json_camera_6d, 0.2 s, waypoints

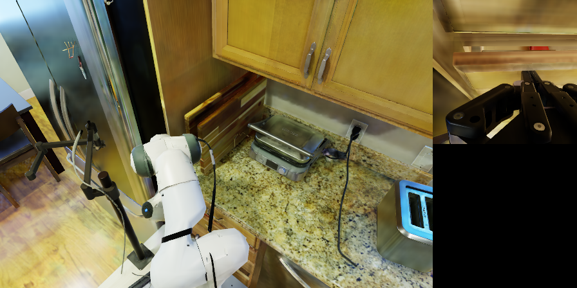R -137 359 1447, 45 24 86, 75 41 -51, 0. Camera 1051, -1 -71 -70
{"arm": {"position": [-0.137, 0.359, 1.447], "rotation": [0.479, -0.878, -0.001, 0.754, 0.412, -0.512], "gripper": 0.000}}

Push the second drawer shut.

{"arm": {"position": [-0.124, 0.354, 1.465], "rotation": [0.460, -0.887, -0.033, 0.752, 0.409, -0.518], "gripper": 0.000}}
